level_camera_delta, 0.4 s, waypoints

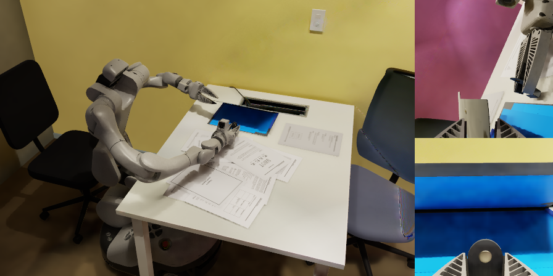R 143 1138 1768, 42 19 89, 91 0 -43, 32. L 39 1060 1917, 76 7 -65, -34 89 -31, 25. Camera 1175, 0 56 83, 100 0 0

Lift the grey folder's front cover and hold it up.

R501500500500500500492 L505485515488499507501
